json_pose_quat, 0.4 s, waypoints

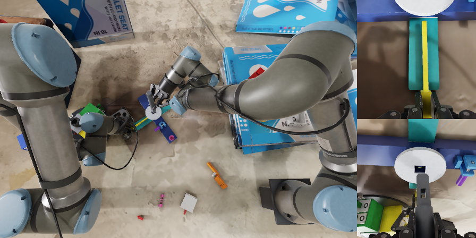R 422 119 144, -43 56 -71, -78 -63 -3, 24. L 335 248 37, 19 -24 -95, -81 -59 -1, 13. Camera 75 7 945, 33 -1 -94, -1 -100 1
{"right": {"position": [0.422, 0.119, 0.144], "rotation": [0.177, -0.836, 0.393, 0.339], "gripper": 0.024}, "left": {"position": [0.335, 0.248, 0.037], "rotation": [0.063, 0.881, -0.448, 0.139], "gripper": 0.013}}

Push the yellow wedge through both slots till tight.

{"right": {"position": [0.425, 0.125, 0.141], "rotation": [0.173, -0.821, 0.424, 0.340], "gripper": 0.000}, "left": {"rotation": [0.064, 0.881, -0.448, 0.138], "gripper": 0.000}}
